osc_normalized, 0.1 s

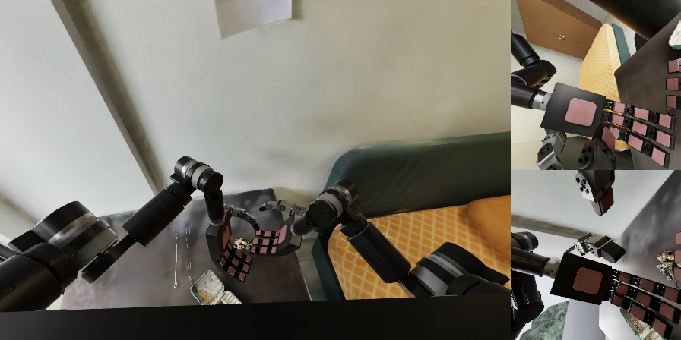R 537 -28 209, 92 24 -32, -40 64 -66, 117, tips -37 84 168, 71 208 224, 67 235 199, 64 257 169. L 462 -14 185, 56 -57 -60, 79 13 60, 117, tips -34 -91 165, 55 -218 211, 51 -241 184, 49 -259 151. Base. Camera 104 2 924, 69 -3 -73, -3 -100 1

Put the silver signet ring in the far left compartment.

[-0.030, 0.015, 0.002, 0.002, 0.002, 0.006, -1.00, 0.000, 0.000, 0.000, 0.000, 0.000, 0.000, 0.000, 0.000, 0.000, 0.000, 0.000, 0.000, -0.015, 0.008, 0.005, 0.000, 0.000, 0.000, -0.93, 0.000, 0.000, 0.000, 0.000, 0.000, 0.000, 0.000, 0.000, 0.000, 0.000, 0.000, 0.000, 0.000, 0.000, 0.000]
